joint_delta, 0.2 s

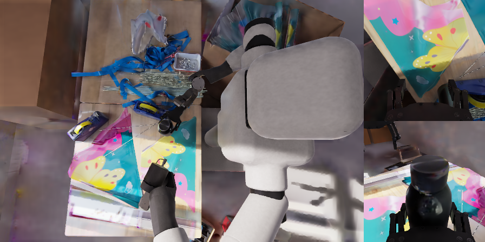R joints -25 28 -24 -105 9 -12 23, 303 -16 233, 60 79 -16, 80 -60 0, 67. L joints -125 37 146 -122 140 -31 41, 305 187 288, 0 0 -100, 91 -42 0, 72. Camera 226 105 1126, 0 -17 -99, -100 -2 0

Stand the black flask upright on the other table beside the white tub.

R443503543470507483461459 L510511488500513492511501
